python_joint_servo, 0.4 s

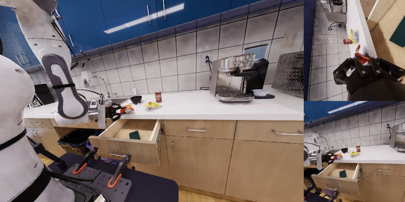R joints 20 22 12 -150 -113 103 78, 487 63 231, 81 -53 -24, -20 13 -97, 36. Camera -11 -343 464, 89 33 -30, 30 -94 -14
arm.servo_j([0.355, 0.376, 0.213, -2.617, -1.974, 1.799, 1.362])
arm.gripper.move(0.036)

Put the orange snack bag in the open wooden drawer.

arm.servo_j([0.354, 0.363, 0.218, -2.622, -1.958, 1.804, 1.358])
